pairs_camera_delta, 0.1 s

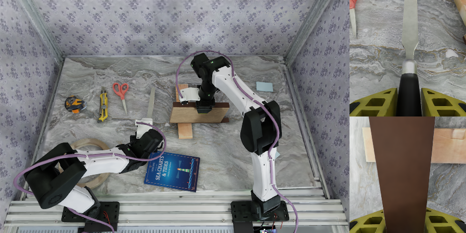R 104 -36 990, -12 50 86, -7 -87 49, 22. L -112 72 1000, 4 -37 93, 100 5 -2, 20. Camera 971, 0 -49 -87

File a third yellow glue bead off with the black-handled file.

R: position x=-1 y=+2 z=+1 rotation rx=-0.2 ry=+1.0 rz=+1.0 grip=-22 | L: position x=-13 y=+9 z=-1 rotation rx=-1.0 ry=-2.7 rz=-2.4 grip=-20
